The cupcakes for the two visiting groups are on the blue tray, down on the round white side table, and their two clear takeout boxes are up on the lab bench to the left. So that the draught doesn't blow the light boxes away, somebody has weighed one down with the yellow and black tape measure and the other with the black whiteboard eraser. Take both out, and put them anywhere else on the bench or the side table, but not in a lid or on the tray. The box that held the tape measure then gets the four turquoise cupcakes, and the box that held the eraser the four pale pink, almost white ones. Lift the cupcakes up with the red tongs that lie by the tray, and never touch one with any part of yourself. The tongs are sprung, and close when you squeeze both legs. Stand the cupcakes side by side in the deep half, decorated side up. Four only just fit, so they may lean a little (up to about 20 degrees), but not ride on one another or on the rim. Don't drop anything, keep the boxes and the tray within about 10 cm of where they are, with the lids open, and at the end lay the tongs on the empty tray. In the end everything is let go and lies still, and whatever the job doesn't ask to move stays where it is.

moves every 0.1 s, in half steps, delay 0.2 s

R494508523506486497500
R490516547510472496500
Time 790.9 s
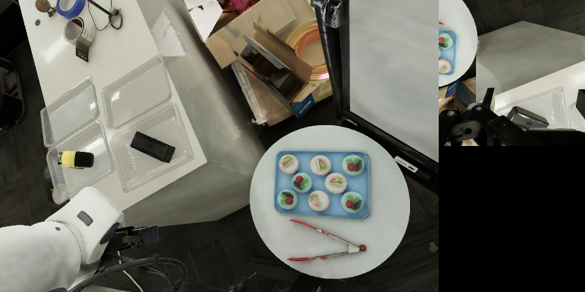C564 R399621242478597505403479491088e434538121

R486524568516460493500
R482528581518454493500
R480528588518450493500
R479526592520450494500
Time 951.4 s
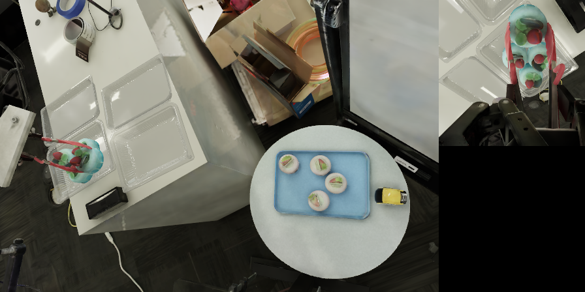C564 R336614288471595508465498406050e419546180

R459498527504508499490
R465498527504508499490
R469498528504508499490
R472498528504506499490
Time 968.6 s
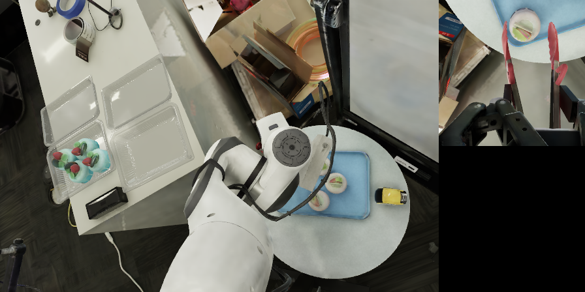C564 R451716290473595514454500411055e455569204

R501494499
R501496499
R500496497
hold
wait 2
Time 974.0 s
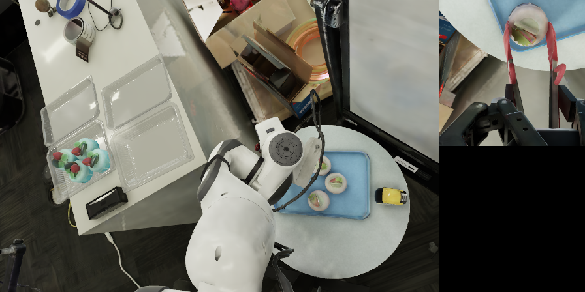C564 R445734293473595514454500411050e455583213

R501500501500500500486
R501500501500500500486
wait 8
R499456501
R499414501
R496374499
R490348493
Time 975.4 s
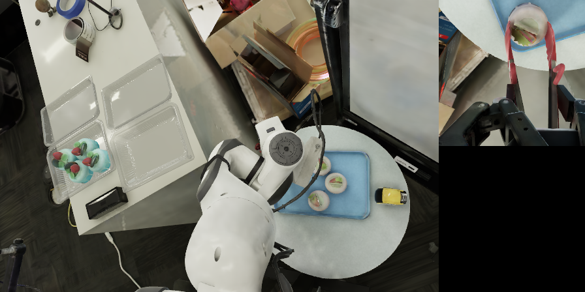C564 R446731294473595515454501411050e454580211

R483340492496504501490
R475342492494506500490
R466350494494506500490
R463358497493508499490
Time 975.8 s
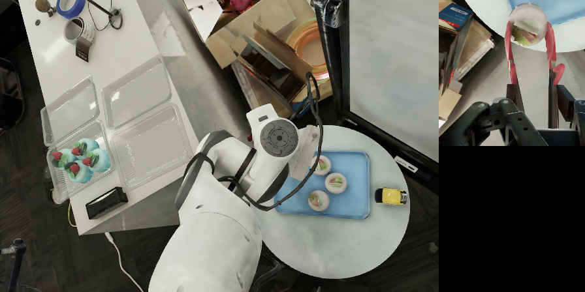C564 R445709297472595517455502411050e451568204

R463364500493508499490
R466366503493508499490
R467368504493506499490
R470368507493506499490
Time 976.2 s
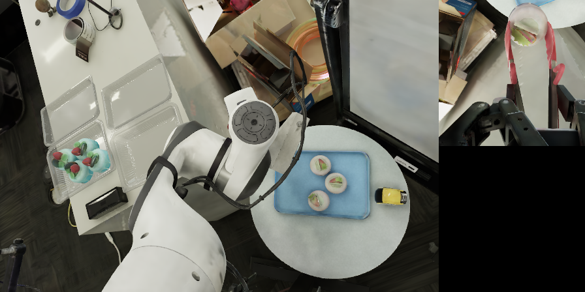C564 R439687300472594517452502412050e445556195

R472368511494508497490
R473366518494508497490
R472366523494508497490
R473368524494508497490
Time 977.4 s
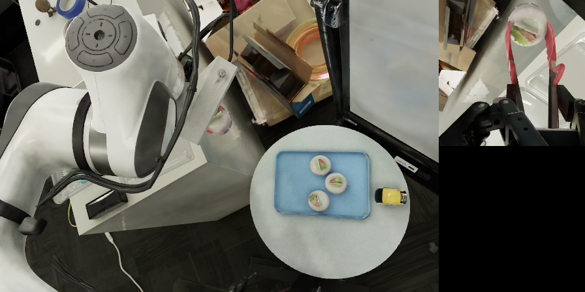C564 R419625308472594518446501416050e436544177

R400446510496510496490
R405464507496510496490
R417480504496508496490
R419492501494508497490
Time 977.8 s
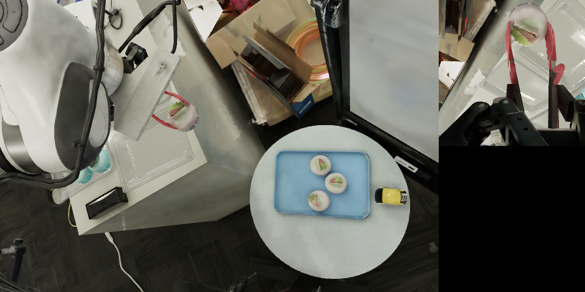C564 R402614308473594519444501417050e432543176

R421500500496508496490
R425504501496508496490
R445506507496508496490
R455506511499508496490
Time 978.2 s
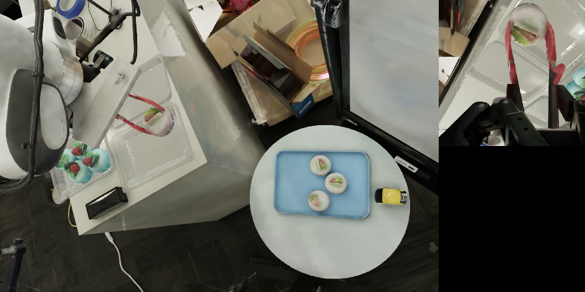C564 R389612306473595518443500418050e430543176

R462508516499508496490
R465510518500508497490
R466510520500506497490
R472512523500506497490
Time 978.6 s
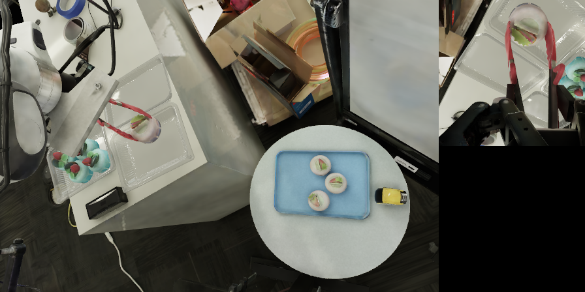C564 R381612304474595517442499419050e428543176

R477512525501506496490
R479510527503506497490
R479510527503506497490
R479510527503506497490
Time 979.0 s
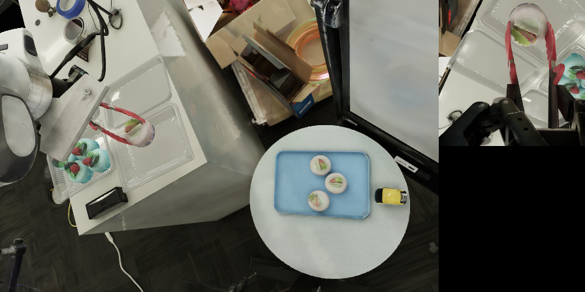C564 R378612303474595517442498419050e427543176

R479510527503506497490
R486510528501506499490
R490510530501506499490
R496508530501506499490
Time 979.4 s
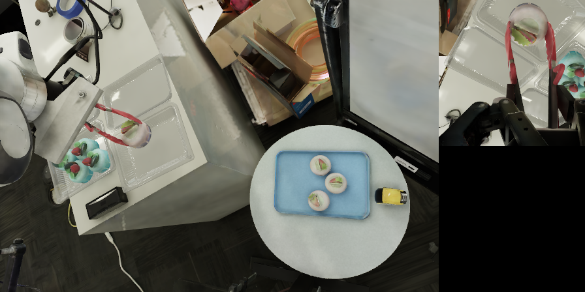C564 R375613302474595517441499419050e427543176

R496508530503506497490
R496508530503506497490
R496508530
R497508525
R497506520
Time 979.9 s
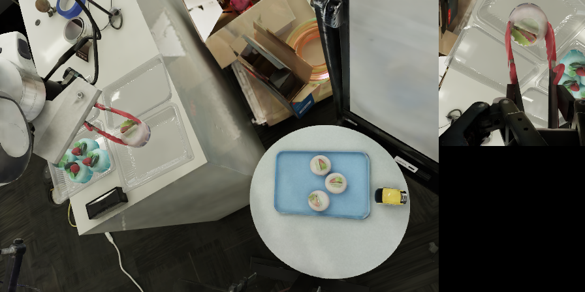C564 R375613304475595518440500420050e426544177

R500502511
R501498504
R501496499
R501496496
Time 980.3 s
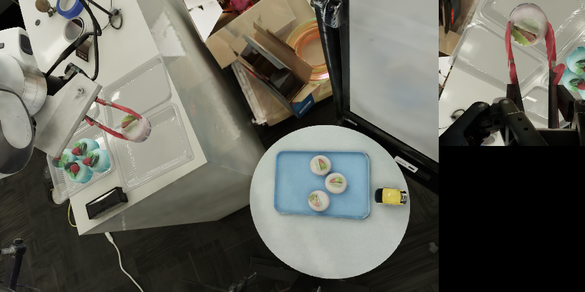C564 R374614307476595519439500421050e426545180

R503498494
R504500493
R506500494
R506500494
R503500494
R501500493
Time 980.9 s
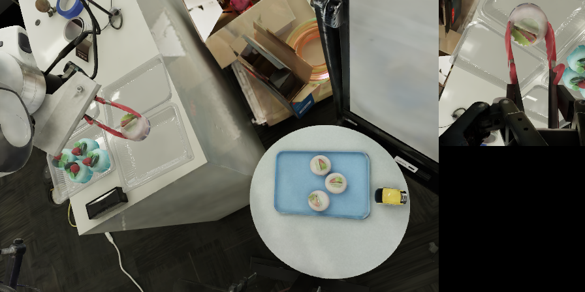C564 R374614307476595519439500421050e426545180

R501500493
R501500493
R503500494
R503500494
R503500494
R503502494
R503502494
R501502496
hold
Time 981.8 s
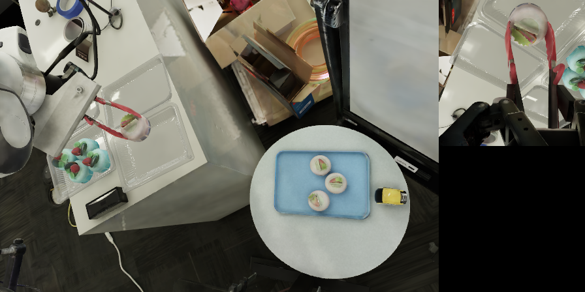C564 R374614306476595519439500421050e426545179

hold
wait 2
R496520504
R493540507
R493560507
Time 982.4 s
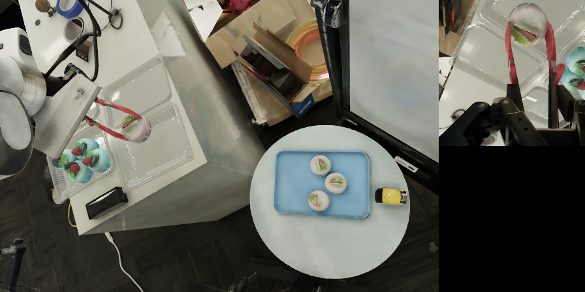C564 R374614306476595518439500421050e426545179

R493572513
R492566514
R490554516
R490542516
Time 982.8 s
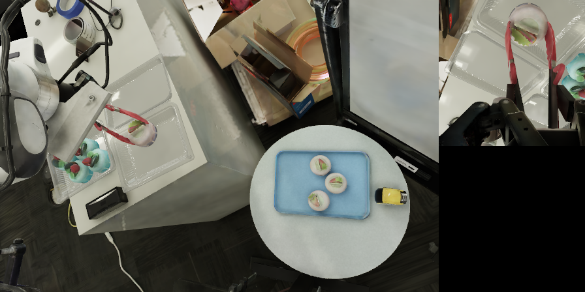C564 R375622305477596517438499421050e426545180

R490534516
R490532516
R490532516
R490532516
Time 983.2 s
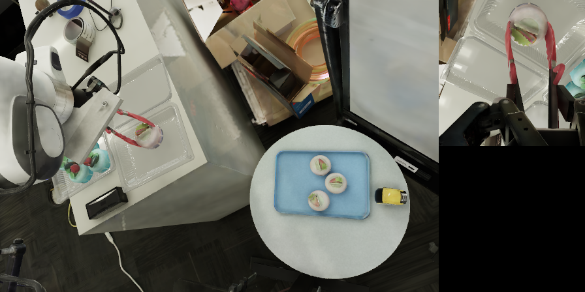C564 R375628305477596517438499421050e426546181

R490532516
R490528516
R489526517
R489526517
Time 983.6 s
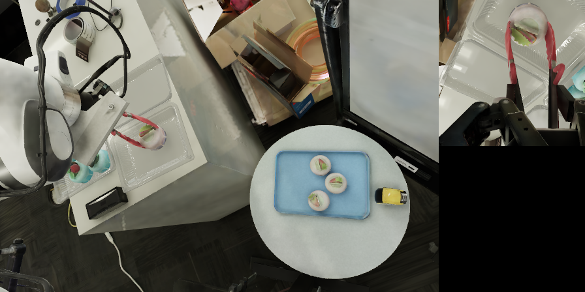C564 R375631305477596517438499421050e426546181

R489526517
R489520517
R490514516
R490510516
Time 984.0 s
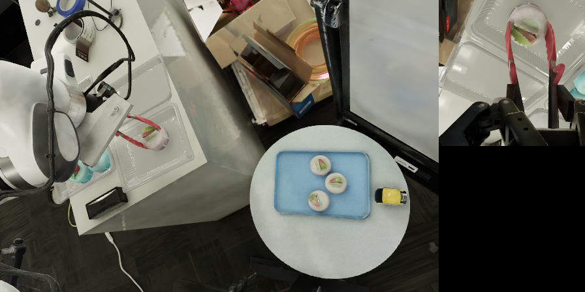C564 R375634305477596517438499421050e426546182

R490506516
R490506516
R490506516
R492508514
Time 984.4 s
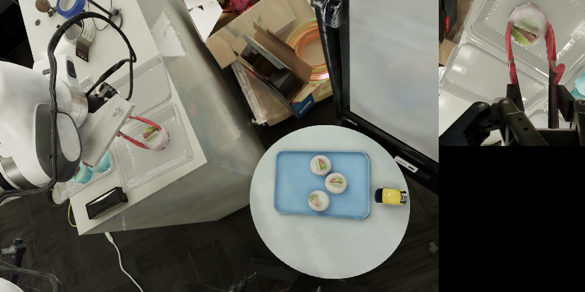C564 R375634305477596517438500421050e426547182

R492506511
R493504507
R494498506
R496496504
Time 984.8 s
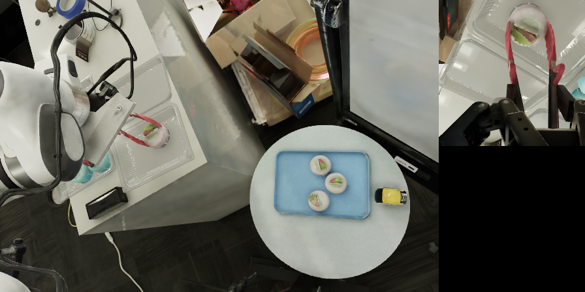C564 R374636306477595519439500421050e426547183

R497494503
R499496504
hold
hold
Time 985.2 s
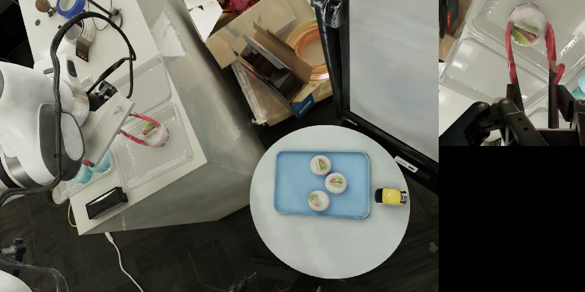C564 R373635307476595519439501421050e426547183

hold
hold
hold
hold
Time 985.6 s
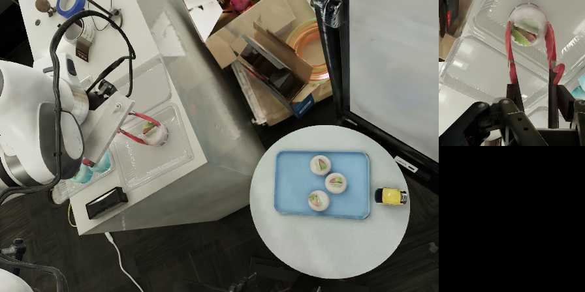C564 R373635307476595519439501421050e426547184

R501498496499500501514
R501498496499500501505
R501498496497498500505
R501498496
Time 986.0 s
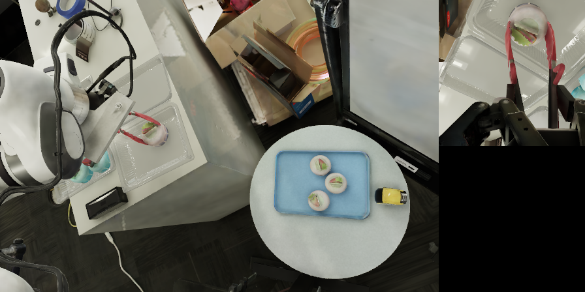C564 R373635307476595519439500421057e426548184

hold
hold
hold
hold
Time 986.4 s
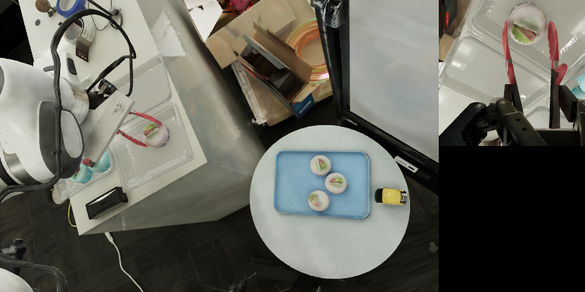C564 R373635307476595518440500420054e426548184

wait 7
R500456500
R501410501
R534388497
R566382493
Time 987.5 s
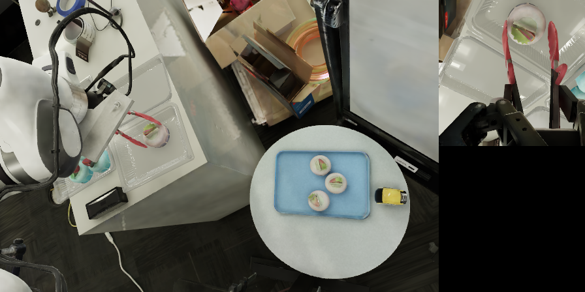C564 R373632307476595517440499420054e426547183

R595420487
R607458483
R610488483501502501500
R578504482
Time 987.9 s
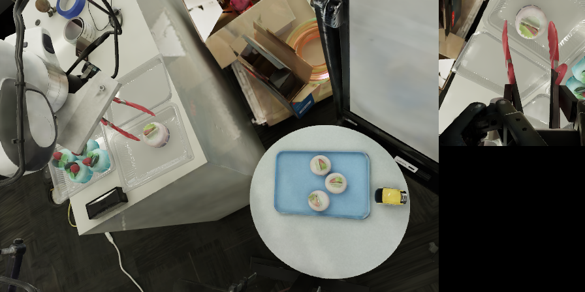C564 R383617308475595518440499420054e428545180

R575514476
R576518472
R589520470
R574514472
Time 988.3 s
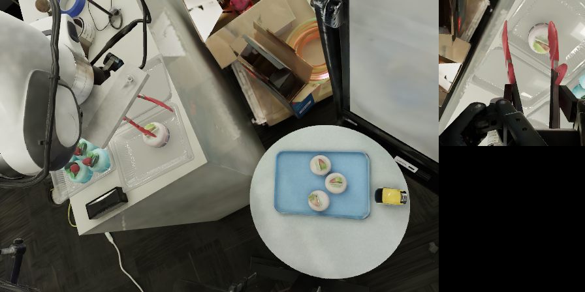C564 R395618308474595518440499420054e431544178

R576520472
R578526470
R586532470
R569526476
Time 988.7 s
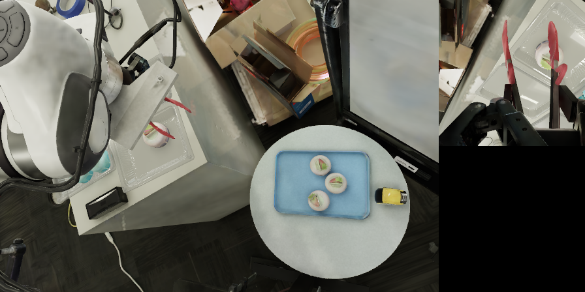C564 R406620306474595517440498420054e433543176

R568534477506502500500
R568542477507502499500
R576550475507502499500
R562540477507504499500
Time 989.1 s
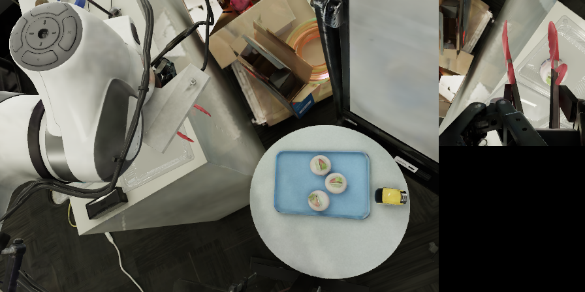C564 R416625304474595516441497420054e435543175

R561546476507504499500
R561552476507504499500
R566562473507502499500
R552548476504504499500
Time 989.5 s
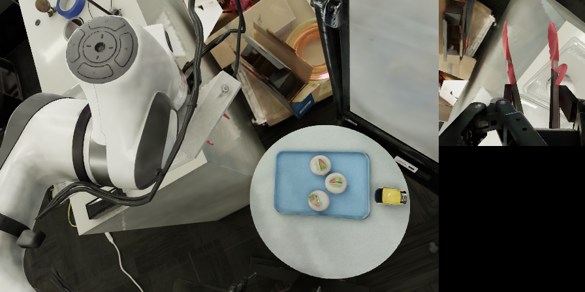C564 R425632303473595517441497420054e436543175

R552556476504504499500
R550564479506504497500
R554576480506502497500
R544564484
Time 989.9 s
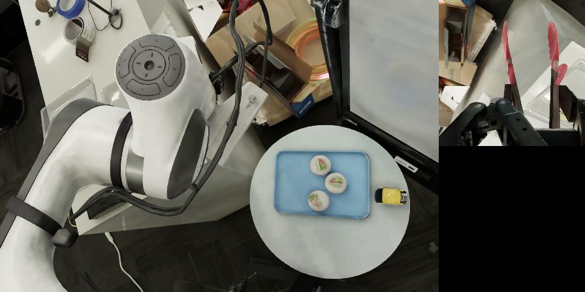C564 R432640300473595517440497420054e438543175

R545568486
R547572484506502500500
R552582482506504500500
R544566484504504499500
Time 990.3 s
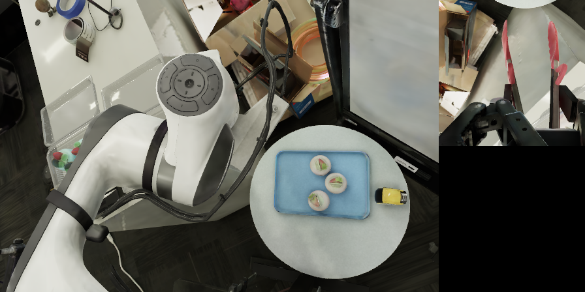C564 R438649298473595517441497420054e439544177

R545568483506504497500
R547570484506502497500
R551578480506502497500
R542562483
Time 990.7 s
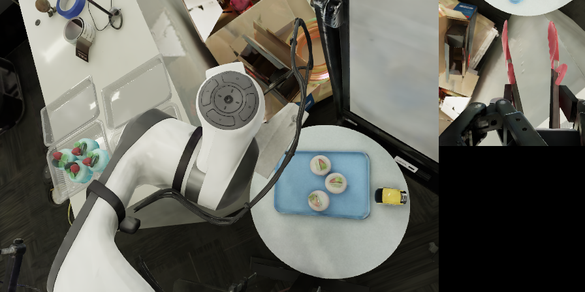C564 R444659297472594518440497420054e441545180

R545568483
R545570483
R551580480
R542564483
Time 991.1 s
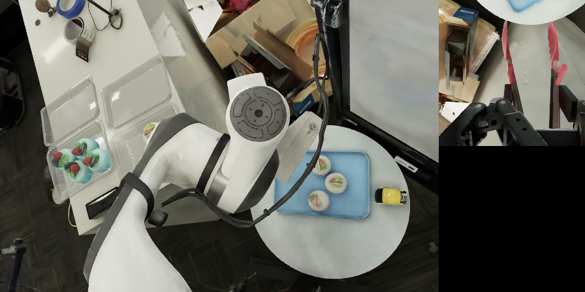C564 R450669295472594518441498420054e443548184

R547568482
R547570482
R552578482
R542562483
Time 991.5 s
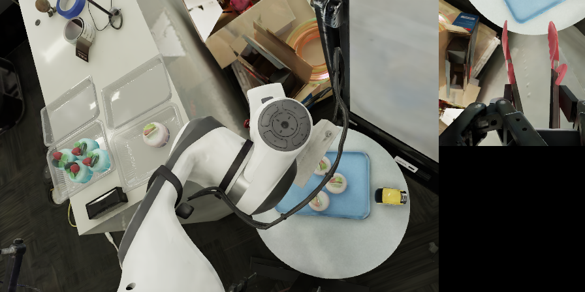C564 R456679293472594518441498420054e446551188

R544566482
R544568484
R550576484
R540560489
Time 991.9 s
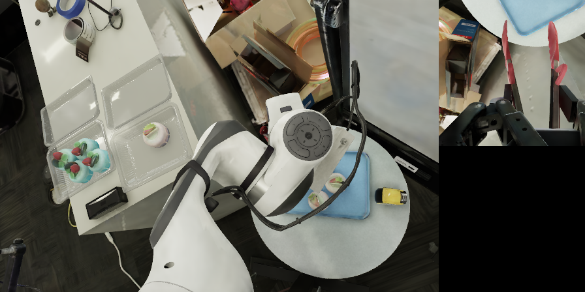C564 R462689291472594518440498420054e450555192

R541564490
R542568494506502500500
R545570494506502500500
R538560496506502500500
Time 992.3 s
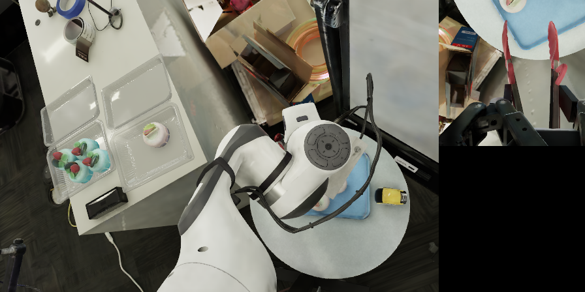C564 R468698288473595518441498420054e453559196

R534554497506504500500
R527546501506504500500
R523540503506504500500
R521534501
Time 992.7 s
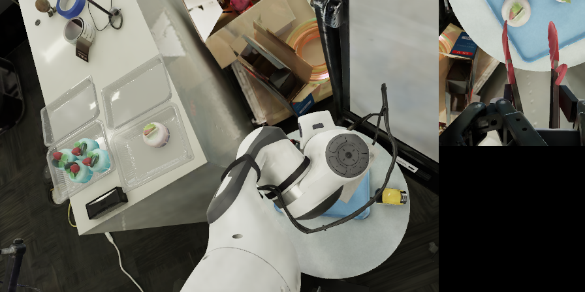C564 R473707286472594518440497420054e457564199

R520530503
R517524503
R514520503
R511518503
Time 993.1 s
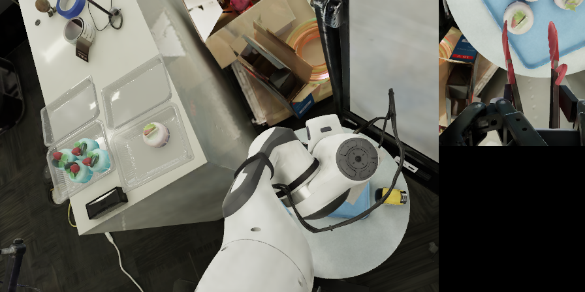C564 R476712286471594518440497420054e460567201

R511518503
R513518501
R510514501
R507508501
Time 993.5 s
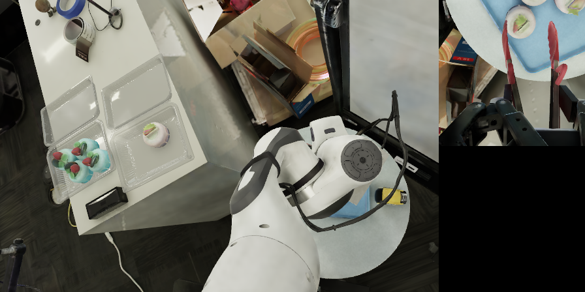C564 R478714285471594518440497420054e461569202

R504504504
R501500504
R501500504
hold
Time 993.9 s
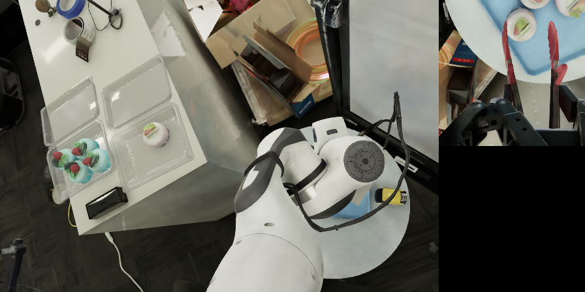C564 R478715285471594518440497420054e462569202

hold
R501502496
R500500492
R499500493
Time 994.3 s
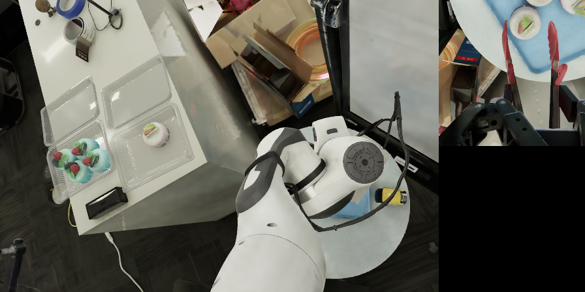C564 R479716287472594521439499421054e463570202

R497498494
R496496496
R497496497
R500494497
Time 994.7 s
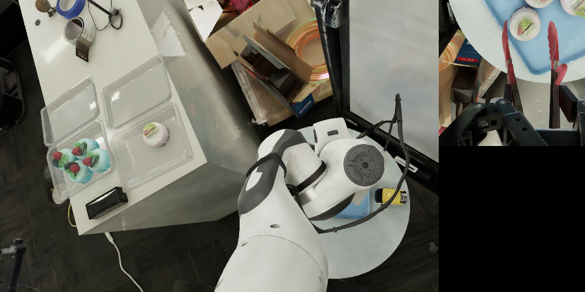C564 R479716286472594521439499421054e463570202

R500494497
R500494497
R500494497
R500494497
R501496499
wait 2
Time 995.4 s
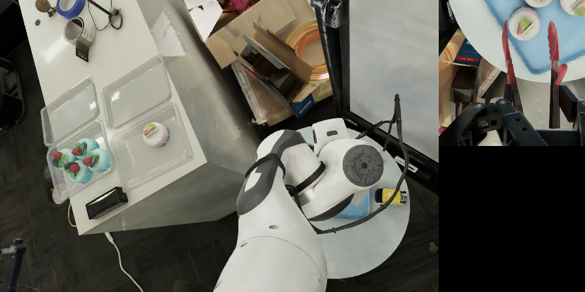C564 R478715286472594521439500421054e463569201

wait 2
R483518514
R466536528
R463558531
R469574531
R483580531
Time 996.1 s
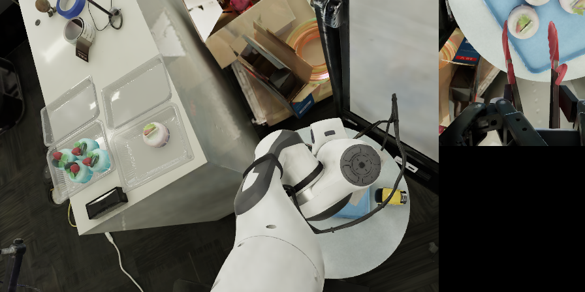C564 R475717286472594520440499420054e463570202

R496564530
R501556530
R503548528
R503544528
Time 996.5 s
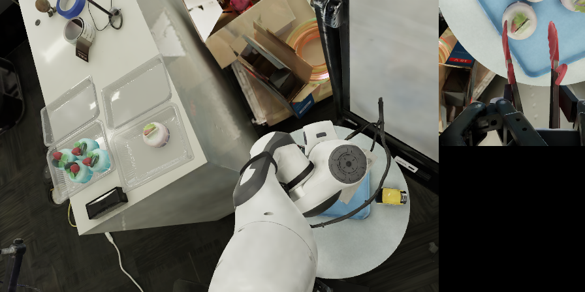C564 R473725286472594519440498420054e463575206

R501542527
R500540525
R500538525
R499538524
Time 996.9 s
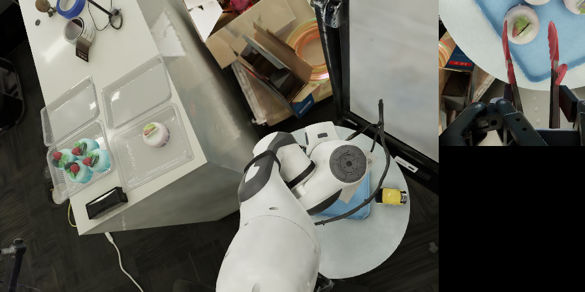C564 R473729287473594519440498420054e463578208

R499538524
R500532523
R500526523
R500520523
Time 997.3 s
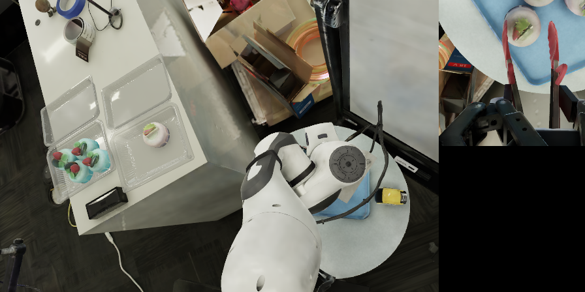C564 R473732287473594519440498420054e464580209

R500518523
R499518521
R499516518
R501514513
